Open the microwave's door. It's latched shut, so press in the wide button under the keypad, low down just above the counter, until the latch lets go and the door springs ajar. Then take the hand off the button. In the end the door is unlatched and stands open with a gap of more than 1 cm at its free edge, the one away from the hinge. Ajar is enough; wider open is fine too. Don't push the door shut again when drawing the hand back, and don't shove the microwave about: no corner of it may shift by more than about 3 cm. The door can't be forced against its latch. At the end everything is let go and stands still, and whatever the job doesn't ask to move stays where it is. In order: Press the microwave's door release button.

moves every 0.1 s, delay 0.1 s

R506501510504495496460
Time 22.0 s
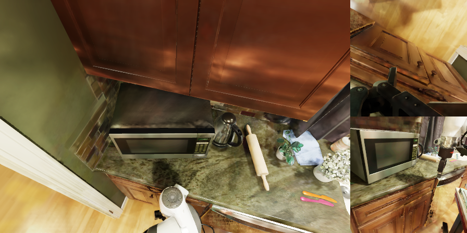C554 R502749279498600498403497477088e560643182

R512501519509489492460
R520503532512484488460
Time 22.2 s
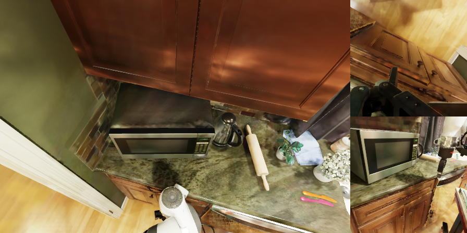C554 R503749281500600501403500474076e560643182

R525504539514482486460
R521504532510487489460
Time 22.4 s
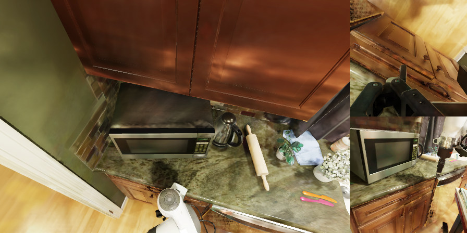C554 R506750286506600508406508467057e559643183

R522504534510486489460
R524503538511485488460
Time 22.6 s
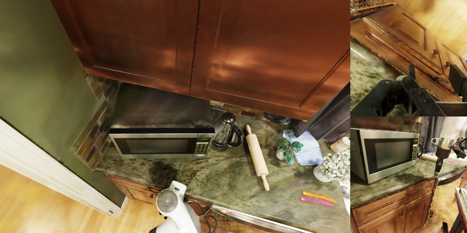C554 R509750290510599513409514462038e558643184

R520502531510488490462
R521502533510487489472
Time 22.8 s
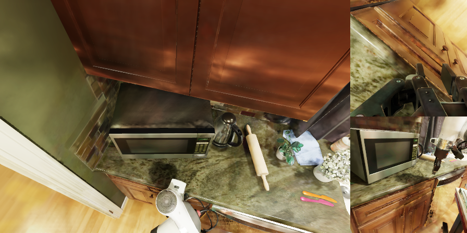C554 R512751295514597519412521457019e556642185

R523502537511485488481
R519501530509487490491
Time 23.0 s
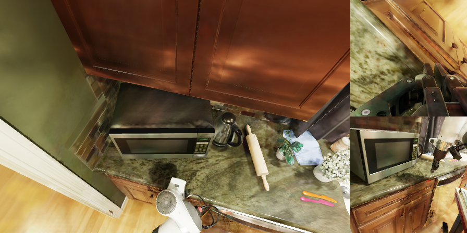C554 R514751300517595525416528453000e555642186

R521503533510486489500
R523503536511484488500
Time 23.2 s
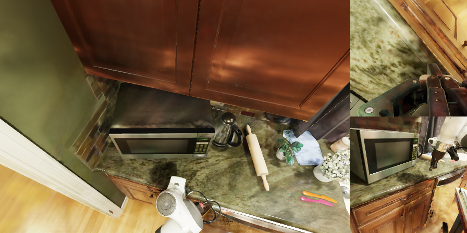C554 R517751304520593530420533450000e553641187

R519502530509487490500
R521503532509487490500
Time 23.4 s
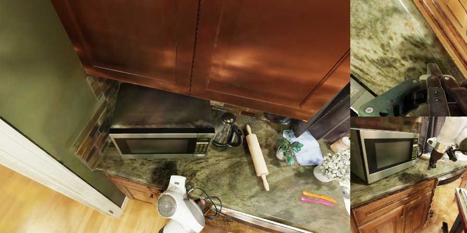C554 R520752309522590537426541446000e551641189

R522502536511485489500
R518501529509488491500
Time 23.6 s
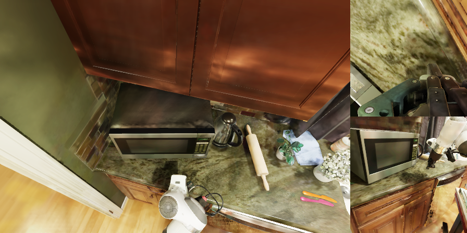C554 R523752314524587543432547443000e549641190

R519503531510488490500
R519503534511486489500
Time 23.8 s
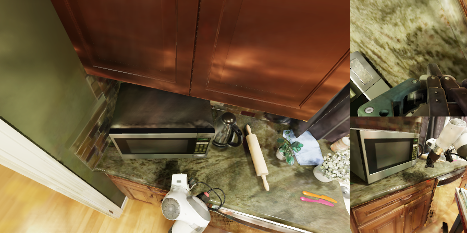C554 R526752318525584548438552442000e547641192

R515502528509489492500
R517503532509489492500
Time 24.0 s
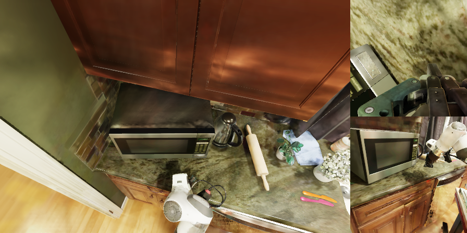C554 R529752322526579555446559441000e544640195

R516501536510488491500
R513499533509489492500
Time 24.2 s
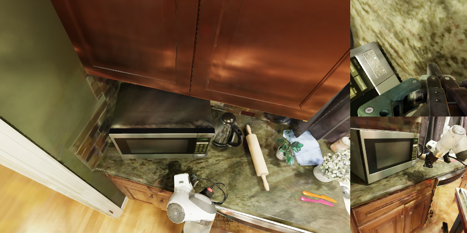C554 R532753326527575560453565441000e542640198

R512501532509489493500
R509500531509489494500
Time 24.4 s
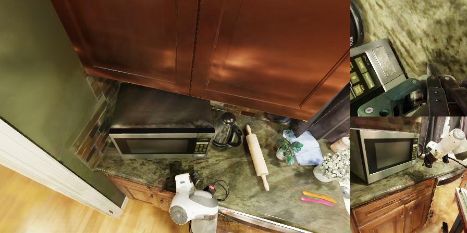C554 R535753329527571565459570441000e541640202

R507499530509489494500
R503499525506492497500
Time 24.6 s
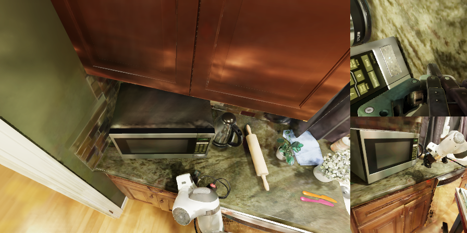C554 R537753333526567570466574442000e541640205

R502499522506492496500
R502498520507492495500
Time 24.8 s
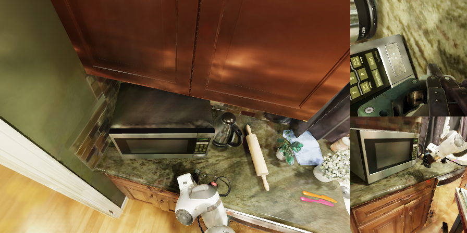C554 R537754335524565572469576442000e542640208

R503497519508492495500
R503497518507493495500
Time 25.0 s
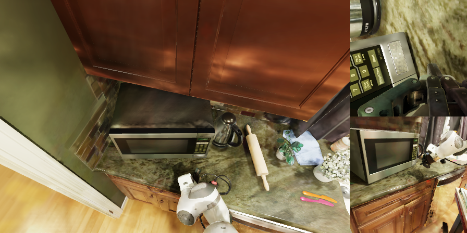C554 R538754337523562575474579444000e543640210

R501496516506494496500
R501496516508492495500
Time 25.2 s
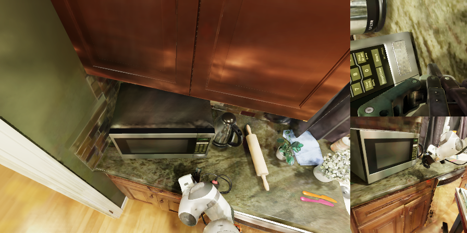C554 R539754338523559577478580445000e543640211

R501496516510489493500
R500496515510489493500
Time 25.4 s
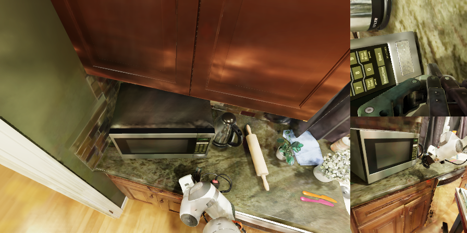C554 R540754340521555581484583447000e543640213

R499497511507492496500
R499498507504496498500
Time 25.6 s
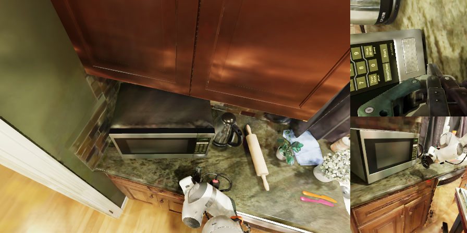C554 R540754341519551584489586450000e544640214

R499497505503498500500
R499496504
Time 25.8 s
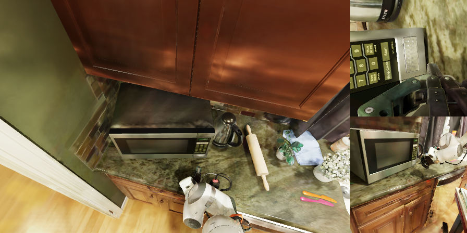C554 R540754342518551584490586450000e544640214

R500496503
R500497503
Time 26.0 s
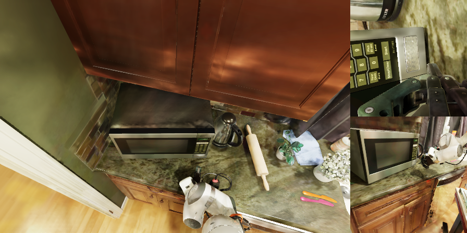C554 R539754342518550585490587451000e544640214

R500497503
R500498502
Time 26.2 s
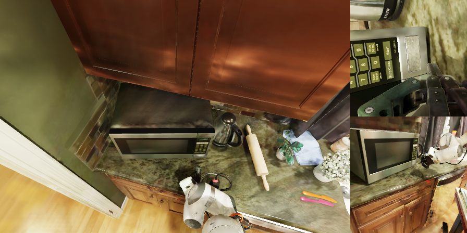C554 R539753342517549585490587452000e544640214

hold
hold
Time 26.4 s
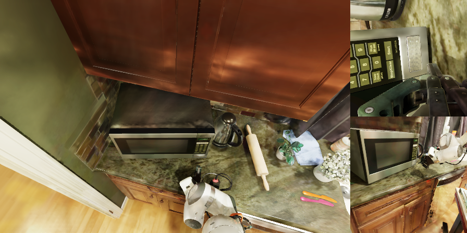C554 R539753342517549585490587452000e544640214

hold
R505507512
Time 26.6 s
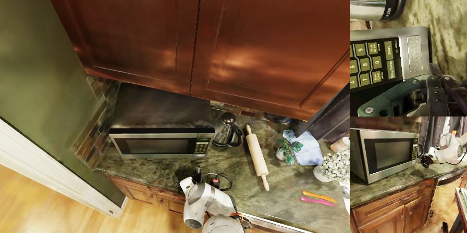C554 R539753342517549585490587452000e544640214

R511515524
R511517525
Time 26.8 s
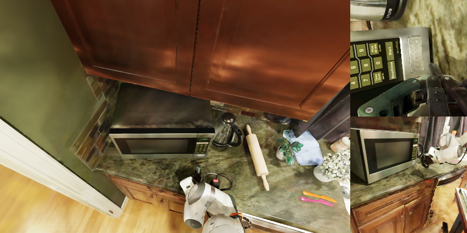C554 R541753344517548586491588453000e545640216

R509519532
R506518535
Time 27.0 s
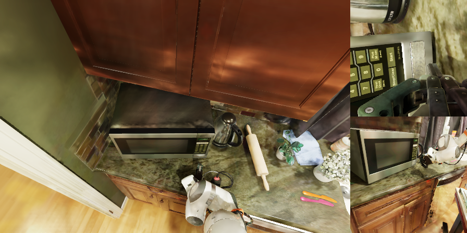C554 R542755348517548586491588453000e547640221

R504513532
R503510529
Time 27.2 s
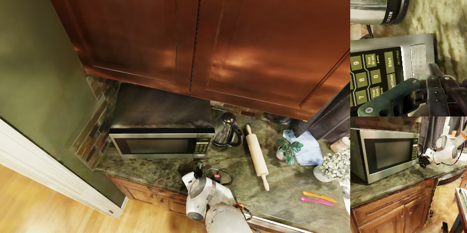C554 R543757352517548586489588453000e548641226

R502507526
R502504523
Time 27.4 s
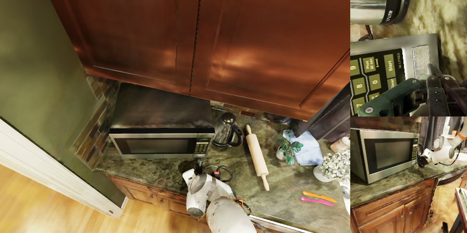C554 R543758356517548586488588453000e550642229

R502503520498499498500
R502502517498499498500
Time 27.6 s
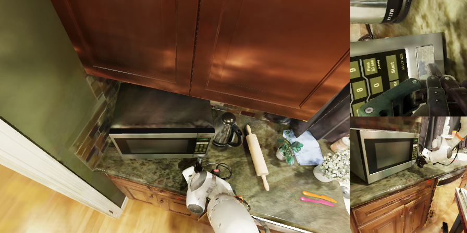C554 R543758358517548586489588453000e550643232

R502502513
R502500516
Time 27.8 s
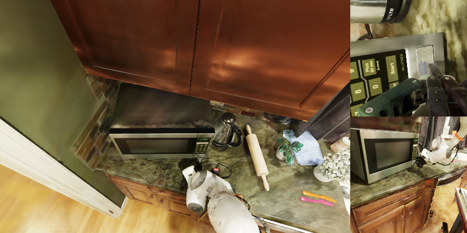C554 R543759358517548586489588453000e550643232

R502500519
R502500522
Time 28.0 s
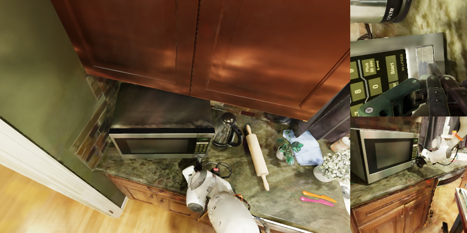C554 R543759359517548586489588453000e550643232

R502500524
R502500523
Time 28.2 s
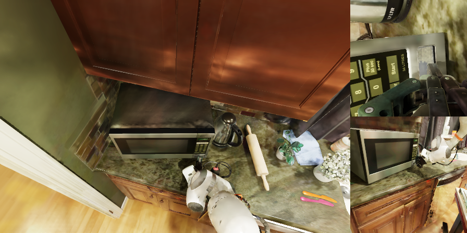C554 R543759360517548586490588453000e551643233

R502500520
R502499518
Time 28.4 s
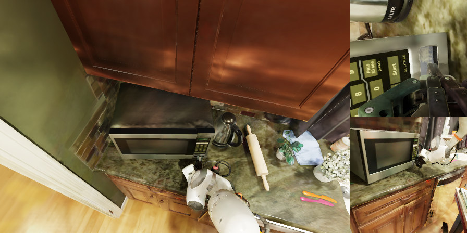C554 R543759361516548586490587453000e551643234

R502498516
R502498514
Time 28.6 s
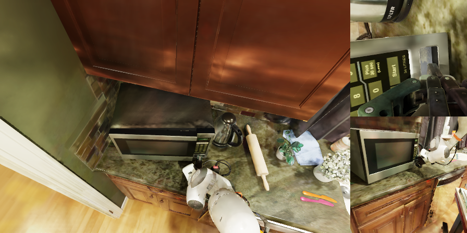C554 R543760361516549586490587452000e551644235

R502497513
R502495512
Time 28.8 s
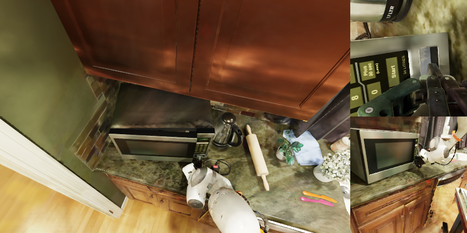C554 R543760362516549586490587452000e552644236

R502495512
R502495512
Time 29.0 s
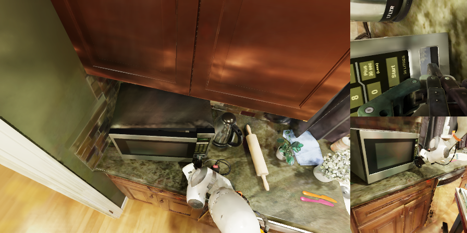C554 R543760362516549586490587452000e552644236

R502495512
R502495512
R502495512
R502495512
R502495512
R502495512
R502495512
R502493497
R503491482
R503490475
R503478458
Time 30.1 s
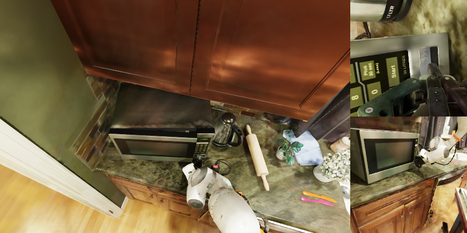C554 R543760361516549585490587452000e551644235

R503467444
R503453436501501500540
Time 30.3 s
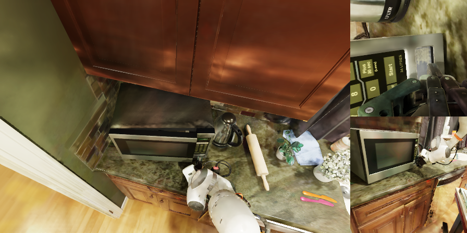C554 R543758357516550585491586451000e550642230

R504444431501502499540
R505455443501502499540
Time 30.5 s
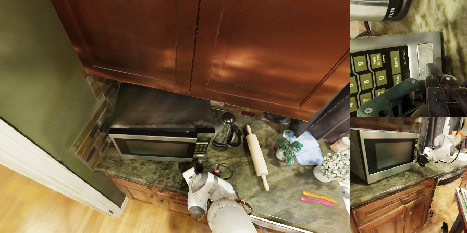C554 R542752350515550585491586450011e547640220

R506470457501503499540
R506487470501503499540
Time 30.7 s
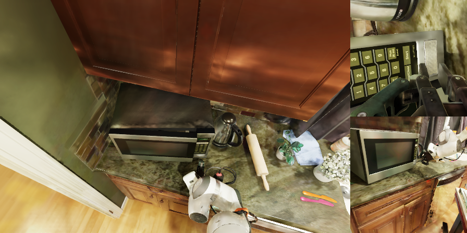C554 R542745345515549586492587452029e545639211

R505499479500503500540
R504504484499502501540
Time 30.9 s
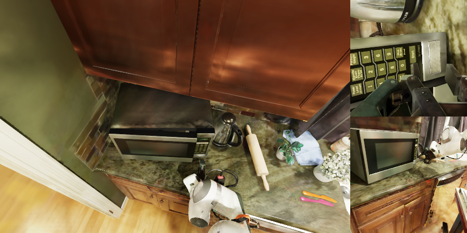C554 R543743343516548586492588453047e544639207

R503504487499502501540
R502501489499502501531
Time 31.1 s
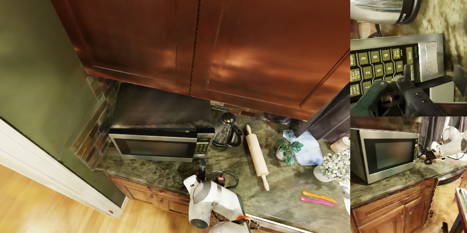C554 R544745341516549586491587452065e543639207

R500498492500501501522
R499497495500500500514
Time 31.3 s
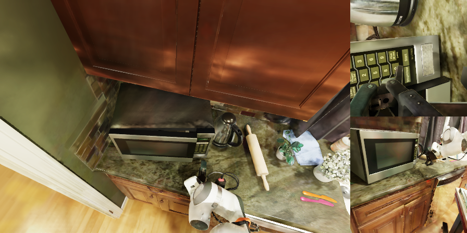C554 R544745340517549585490587452083e543639206

R499497498500500500505
hold
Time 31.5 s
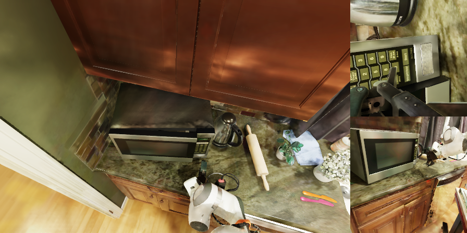C554 R544744339517549585490587452088e543640204

hold
R500502501
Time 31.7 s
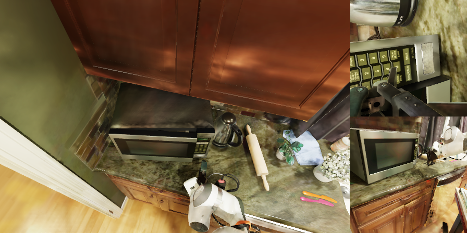C554 R544744339517549586490587452088e543640204

R500502501
R500502501
R500502501
R501502501
R501502501
R501502501
R500502501
R500502501
R500502501
R500501502
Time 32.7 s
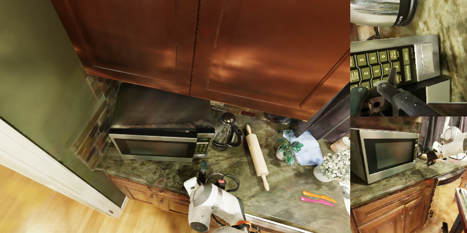C554 R544744339517549585490587452088e543640204

hold
hold
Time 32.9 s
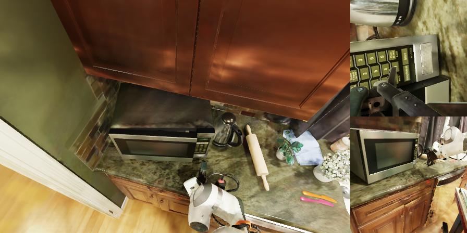C554 R544745339517550585490587451088e543640204

R500499502
R500499502
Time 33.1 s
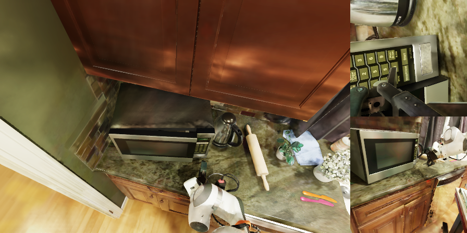C554 R544745339517550585490587451088e543640204

R500499502
R500499502
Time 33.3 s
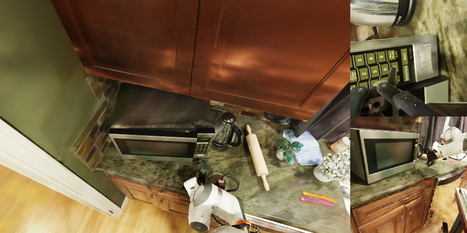C554 R544745339517550585490587451088e543640204

hold
hold
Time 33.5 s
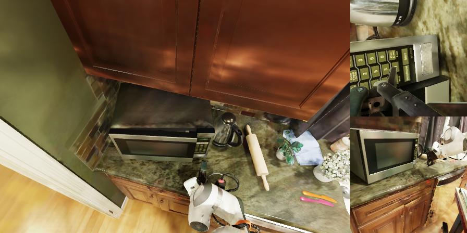C554 R544744339517549585490587452088e543640204

done
